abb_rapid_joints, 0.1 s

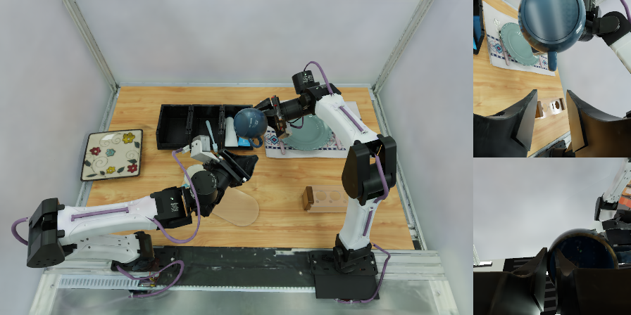R joints 17 111 98 -51 -73 112, 349 -17 298, -16 95 -28, -98 -19 -9, 8. L joints -72 62 43 13 -44 -56, 208 -7 292, 88 -46 -10, -21 -58 79, 39. Camera -172 10 947, 51 2 -86, 2 -100 -1
T_ROB_R: MoveAbsJ [17.1,110.8,97.9,-50.6,-72.6,111.7], vmax, fine, tool0;
T_ROB_R: g_MoveTo 7.9;
T_ROB_L: MoveAbsJ [-71.6,62.4,43.2,12.8,-44.0,-56.5], vmax, fine, tool0;
T_ROB_L: g_MoveTo 39.4;

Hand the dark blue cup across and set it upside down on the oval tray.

T_ROB_R: MoveAbsJ [17.1,111.0,97.7,-50.0,-72.1,111.7], vmax, fine, tool0;
T_ROB_R: g_MoveTo 0.0;
T_ROB_L: MoveAbsJ [-71.1,62.6,43.3,13.3,-43.7,-56.2], vmax, fine, tool0;
T_ROB_L: g_MoveTo 39.6;
